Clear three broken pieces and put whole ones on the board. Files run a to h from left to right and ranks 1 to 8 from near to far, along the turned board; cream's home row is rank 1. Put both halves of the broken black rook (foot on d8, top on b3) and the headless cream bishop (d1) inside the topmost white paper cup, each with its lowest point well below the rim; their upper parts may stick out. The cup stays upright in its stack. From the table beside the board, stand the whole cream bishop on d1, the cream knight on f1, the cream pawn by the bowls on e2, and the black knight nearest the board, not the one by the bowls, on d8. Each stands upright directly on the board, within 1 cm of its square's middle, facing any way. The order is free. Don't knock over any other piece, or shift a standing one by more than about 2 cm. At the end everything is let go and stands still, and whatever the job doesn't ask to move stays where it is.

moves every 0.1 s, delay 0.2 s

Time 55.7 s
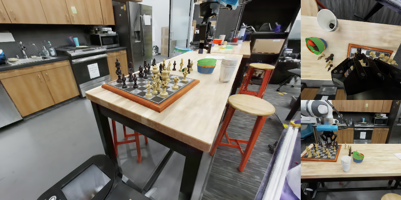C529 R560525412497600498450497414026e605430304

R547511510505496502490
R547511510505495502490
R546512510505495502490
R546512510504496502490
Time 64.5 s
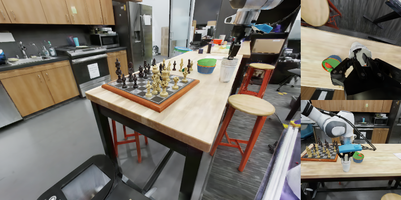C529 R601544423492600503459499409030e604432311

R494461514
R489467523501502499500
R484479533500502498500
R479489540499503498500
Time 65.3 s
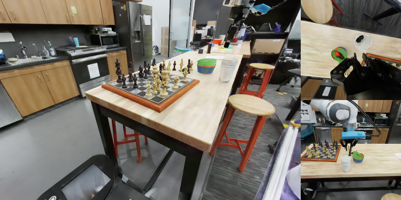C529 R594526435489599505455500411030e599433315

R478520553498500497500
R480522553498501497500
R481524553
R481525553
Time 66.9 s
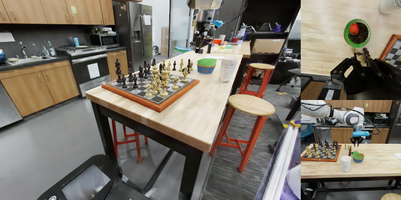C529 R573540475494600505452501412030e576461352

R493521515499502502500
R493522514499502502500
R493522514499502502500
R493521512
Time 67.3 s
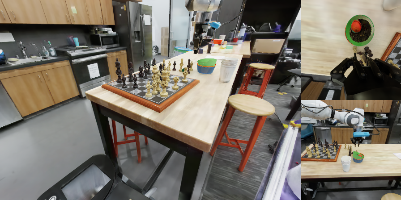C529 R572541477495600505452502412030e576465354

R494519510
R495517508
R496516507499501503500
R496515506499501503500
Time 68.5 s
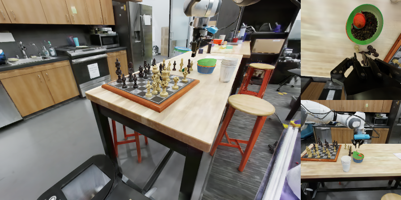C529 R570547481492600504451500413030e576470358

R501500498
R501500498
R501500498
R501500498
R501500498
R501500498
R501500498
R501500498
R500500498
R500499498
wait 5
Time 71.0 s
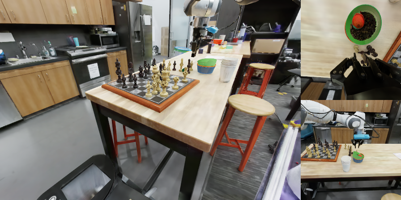C529 R570548479492600503450498413038e576469358

R499526507
R500525508
R500522509
R500519509
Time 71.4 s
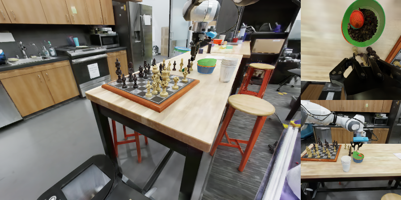C529 R569555478492600502450497413038e575470358

R500516509
R500515510
R500515510
R500515510
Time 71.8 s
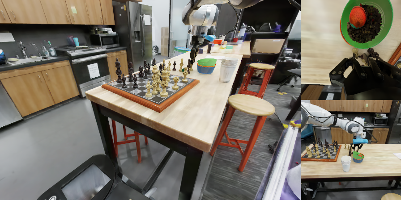C529 R569558478493600501450498413038e575472359

R500515509
R500513509
R500510509
R500507509
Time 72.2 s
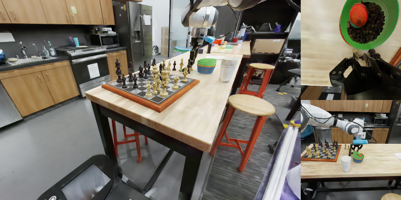C529 R569561478493600501450498413038e575473359

R500506509
R500505508
R500504506
R500502505
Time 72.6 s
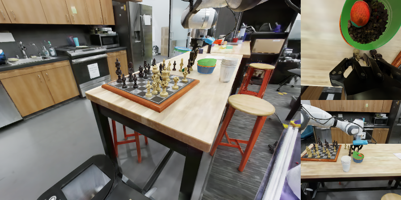C529 R569562479493600503450499413038e574473359

R500500504
R500498503
R500498503
R500498501
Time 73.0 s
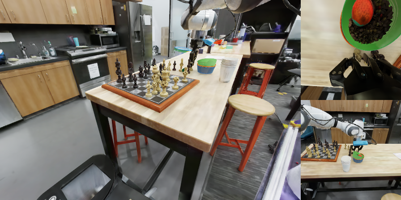C529 R569563480493600504450500413038e574474360

hold
hold
hold
hold
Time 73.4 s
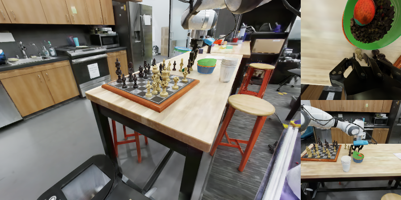C529 R569563481493600504451500413038e575474360

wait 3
R500500499500500500462
R500500499500500500462
R500500499500500500466
R500500499500500500476
R500500499500500500480
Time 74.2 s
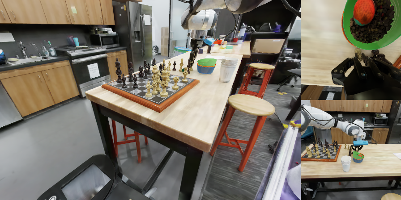C529 R569563481493600504451500413020e575474360

R500500499500500500480
R500500499500500500480
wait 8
R501488499
R502477498
R503463497
R505451497
R507445497
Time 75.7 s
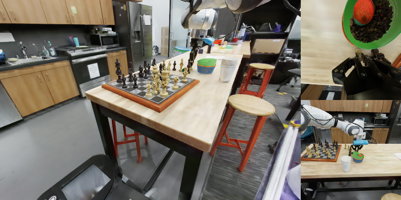C529 R569560481492600504451500413020e575473359

R510444497
R510448497
R510453496499501497490
R505463491499502496490
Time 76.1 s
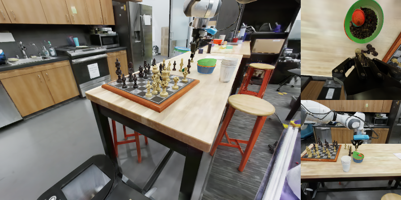C529 R569544480489599504452499412020e577468357

R501471486499502496490
R493479475499503496490
R486484465499503496490
R481489455499503496490
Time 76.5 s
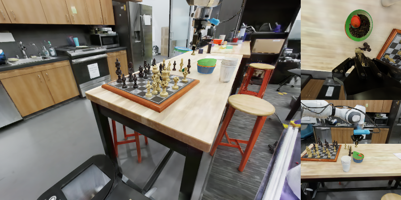C529 R568534478489599504453499412020e578463354

R480491452500503497490
R481495451501503497490
R482497450501503498490
R483500450501503498490
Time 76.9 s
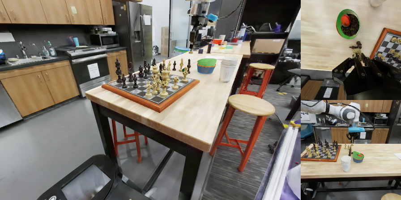C529 R560531466491600502453498412020e575455345

R484501450502503498490
R484502451502503498490
R483502451502503499490
R483503452502503499490
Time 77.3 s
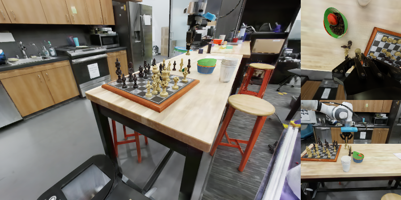C529 R552532454492600502453498412020e575447335

R483503453502503499490
R483504454502503499490
R483504455502503499490
R482505456503503499490
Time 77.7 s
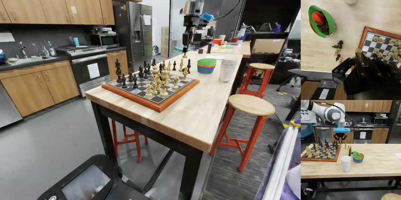C529 R544534440492600501453497412020e578440326

R482505456503503500490
R481506456503503500490
R480507457503503500490
R480507458503503500490
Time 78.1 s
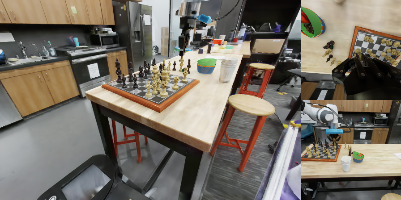C529 R537536428493600501453498412020e582436319

R480508459503503500490
R480510460503503500490
R481512461503503500490
R481515463503502500490
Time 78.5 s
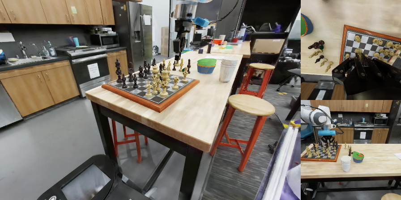C529 R529539415493600501452498412020e586434314

R482516465503502500490
R489512476503503500490
R493513484503503500490
R496515490503503500490
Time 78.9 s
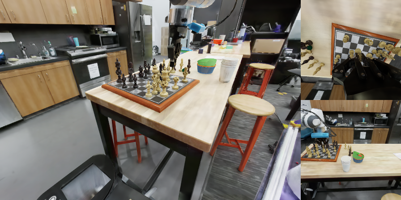C529 R521545404493600501453498412020e588433311

R499511495503503500490
R500513499503503500490
R500514503503503500490
R500516505502503500490
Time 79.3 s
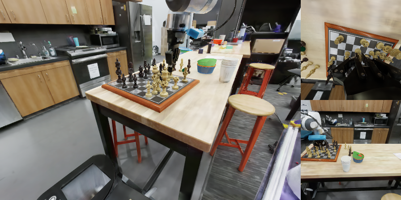C529 R520549400492600502453498412020e587433311

R499517505502503500490
R499514506502503500490
R498512506502502500490
R497511506
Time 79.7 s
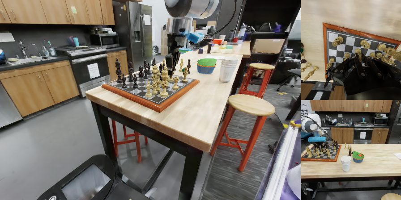C529 R521553400493600502452499412020e586433311

R497511506501502501490
R497512506501502501490
R498511506
R498508506
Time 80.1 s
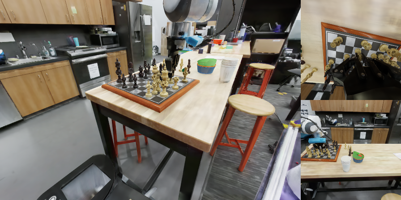C529 R520555400494600502452499412020e584433312

R498505506
R498503506
R498502506502502502490
R499502505
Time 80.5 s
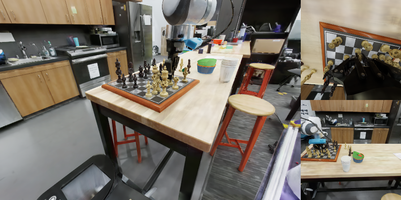C529 R520557400494600502452499412020e583434313

R500502503
R502501502
R502500501
R502500501
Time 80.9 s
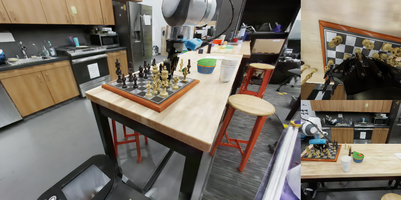C529 R519557401492600504451500413020e583434313

hold
hold
hold
R499499499500499500514
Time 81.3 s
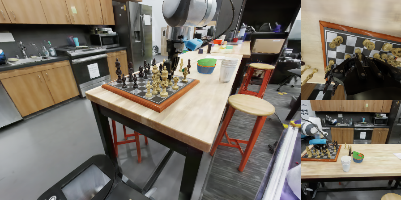C529 R520557402492600504450500413020e583434313

R499499499500499500512
R499499499500499500512
R500499499500500500505
hold
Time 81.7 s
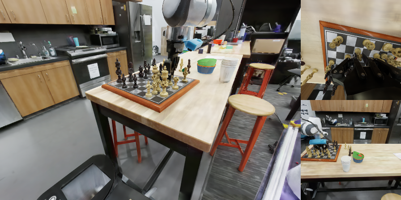C529 R520557401492600504451500413032e583434313

hold
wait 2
R501488499500500500516
R502477499500500500516
R504465495499500499512
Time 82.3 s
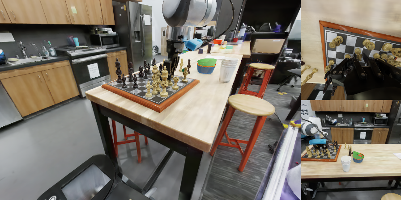C529 R520557401492600504451500413035e584434313

R508457490498500497500
R512455482497500494500
R515456476497501493500
R514467476498501493500
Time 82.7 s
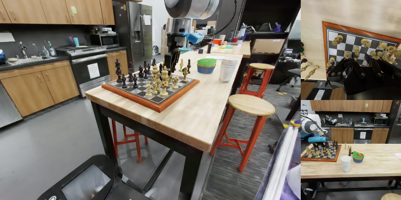C529 R520548400492600503452499412047e589432310

R513476479498502494500
R511486482499502494500
R511492485499502494500
R510495487500501495500
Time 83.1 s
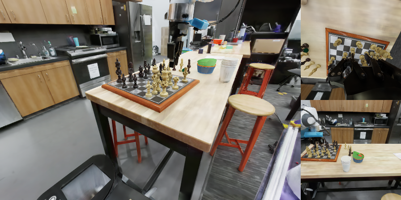C529 R522540394495600500452498412047e596431307

R509496489500501495500
R509497490500501496500
R508499492500502496500
R508501493500502496500
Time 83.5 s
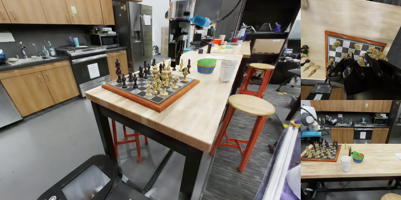C529 R523540391496600499452498412047e597430306

R507501495501502495500
R507499496501501496500
R506498497501501496500
R505497498501501496500
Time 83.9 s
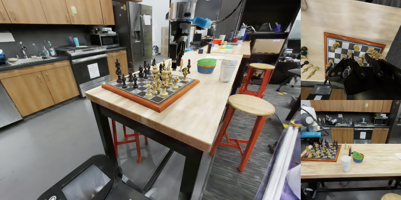C529 R524541390497600498452497412047e598430306

R505497499501501496500
R505497499501501496500
R505497499501502497500
R504497500
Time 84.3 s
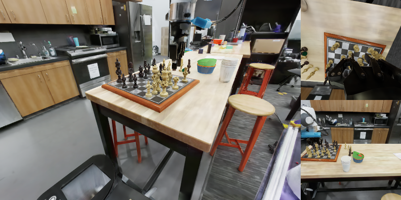C529 R524541390499600499452498412047e598430305

R503497501
R503498501
R502499501
hold
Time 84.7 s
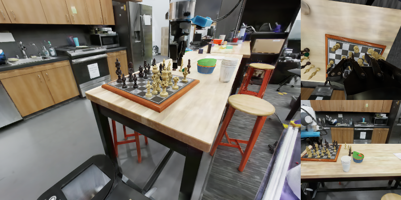C529 R525540389500600500450500413047e598430305

hold
hold
hold
R499514501
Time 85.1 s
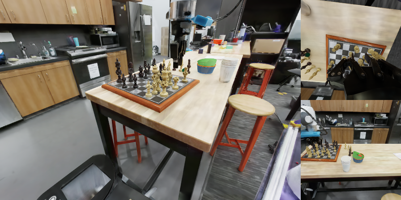C529 R525540389500600500450500413047e598430305

R498524501
R498526501
R496530503
R495529504
R495527505
R495522504
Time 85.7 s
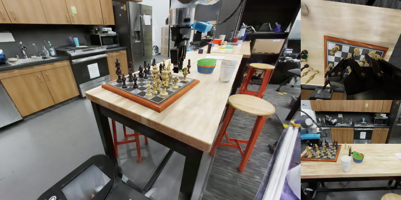C529 R526547388503600499450501413047e596431306

R495519504500500503500
R494517504500500504500
R494516504500500504500
R495516504500499504500
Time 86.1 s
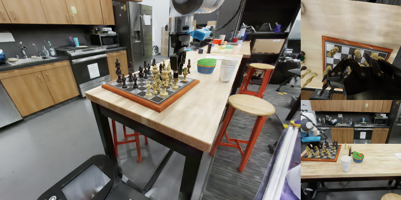C529 R526551389503600500450501413047e593431307

R495516504500499503500
R495514504500499503500
R495511504500499503500
R495509504500499504500
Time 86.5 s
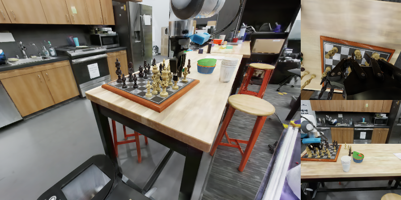C529 R526554389503600500450502413047e592431308

R494507503500499504500
R495506503500499504500
R495506503499499504500
R495506503499499504500
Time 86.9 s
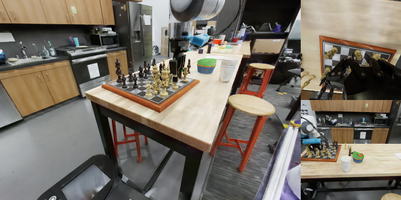C529 R526555389503600500450502413047e591431308

R497505503
R499504503
R500502502
hold
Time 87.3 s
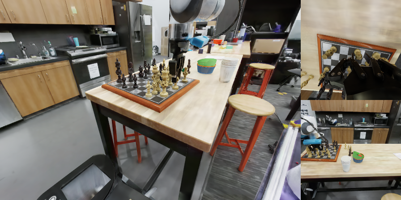C529 R525556389500600499451500413047e590432309

hold
hold
hold
R499499499
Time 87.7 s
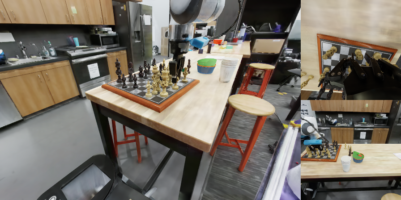C529 R525557390500600499451499413047e590432309

R499499499
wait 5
R500499500500501500460
R500499500500501500460
R500499500500501500460
R499499500500501500466
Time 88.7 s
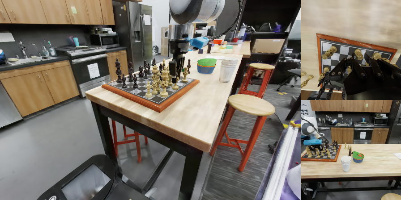C529 R525557390500600499451499413034e590432309

R499499500500501500475
R499499500500500500475
R500499500500500500475
hold
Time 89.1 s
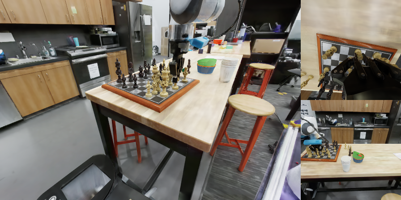C529 R525557390500600499451499413025e590432309

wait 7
R500488500
R500477500
R503472501
R508472501
R520474506
R532475511501500497490
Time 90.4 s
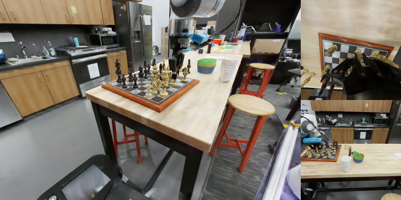C529 R524550390498600499450498413025e593431308

R542476516501500497490
R546476518501499497490
R548477518501498497490
R548478518501497497490
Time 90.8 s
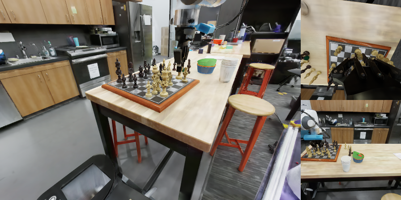C529 R532544394498600499448498414025e599430306

R548480518500497497490
R547481518500497497490
R547481518500497497490
R547482519501496497490
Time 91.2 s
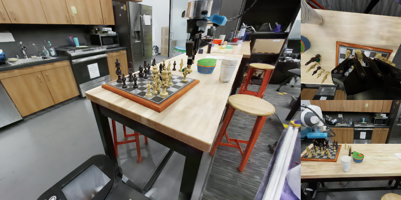C529 R544538399498600499448498415025e605430303

R548482519501496497490
R548483519501496497490
R549483519500497497490
R549484519500497497490
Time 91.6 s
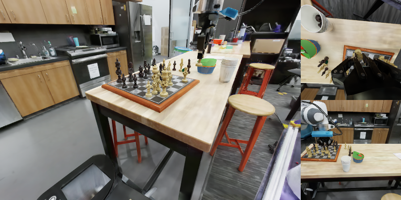C529 R557533404498600499448498414025e609430302

R549484519500497497490
R549485520501497497490
R549486520501497496490
R549486520500496496490
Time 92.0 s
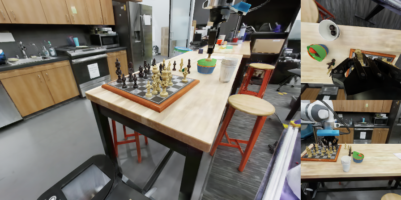C529 R570529410497600499448498415025e612430301

R549487520500496496490
R549488521500497496490
R548492521500497496490
R543495519500497496490
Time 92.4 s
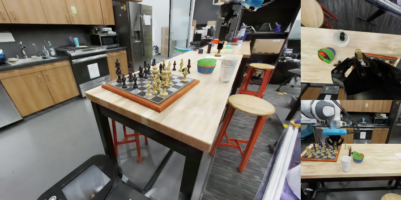C529 R582525415496600500448498414025e613431301

R537497517499497495490
R530500515499497496490
R524502513499497496490
R520503511499498497490
